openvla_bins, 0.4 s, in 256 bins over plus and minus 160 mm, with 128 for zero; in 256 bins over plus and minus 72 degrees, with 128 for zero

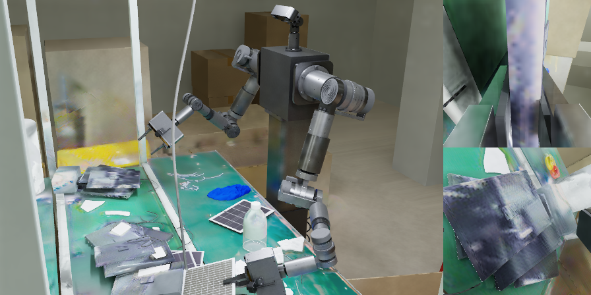R -339 -10 2160, -74 64 -19, -66 -74 9, 80. L 21 407 1415, -96 27 11, -29 -87 -39, 11. Camera 944, 0 -94 -34

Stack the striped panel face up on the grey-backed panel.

128 128 128 128 128 128 254 139 125 127 128 128 128 0
